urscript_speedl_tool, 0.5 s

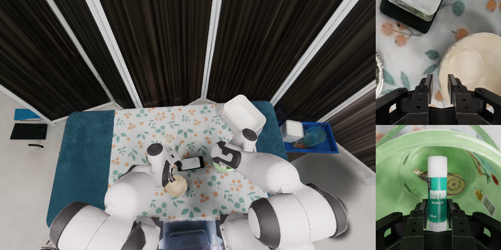R 203 1109 278, -20 97 -10, 39 -2 -92, 23. L -95 1117 189, 12 98 -18, 56 -22 -80, 20. Camera 1187, 0 91 41, 100 0 0

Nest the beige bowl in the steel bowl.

speedl(in_tool([0.001, 0.001, 0.010, 0.00, 0.00, 0.00]), a=5) # right
rq_move(255) # right
speedl(in_tool([0.001, 0.001, 0.000, 0.01, 0.00, 0.00]), a=5) # left
rq_move(254) # left
